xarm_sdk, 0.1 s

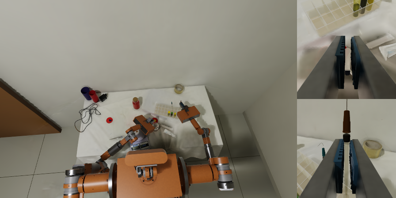R 580 -315 153, 94 30 -18, 30 -95 0, 5. L 470 -60 102, 48 -61 -62, -79 -61 -1, 6. Camera -94 -11 1376, 52 -2 -85, -8 -100 -2
right.set_servo_cartesian([580.2, -314.9, 152.9, 179.9, -79.7, 17.7])
right.set_gripper_position(53)
left.set_servo_cartesian([470.0, -59.8, 102.4, -178.8, -51.3, -53.4])
left.set_gripper_position(54)

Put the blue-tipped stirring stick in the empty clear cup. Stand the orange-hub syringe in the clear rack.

right.set_servo_cartesian([595.3, -309.8, 133.5, 179.9, -79.5, 17.7])
right.set_gripper_position(7)
left.set_servo_cartesian([459.4, -83.1, 84.0, -180.0, -51.3, -52.8])
left.set_gripper_position(9)
